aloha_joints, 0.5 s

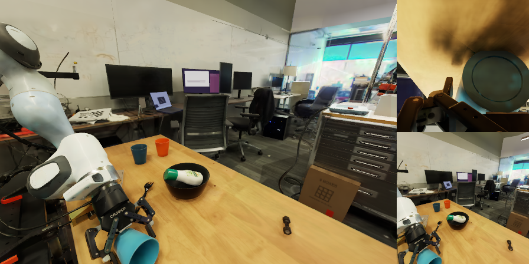R joints 65 77 -33 -142 77 187 51, 356 -195 21, 13 -76 -63, 98 17 0, 83. Camera 281 -483 407, 63 71 -32, 75 -66 1
[1.131, 1.346, -0.584, -2.478, 1.349, 3.265, 0.888, 1.00]

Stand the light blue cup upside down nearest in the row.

[0.815, 1.085, -0.444, -2.540, 1.227, 3.521, 0.778, 1.00]
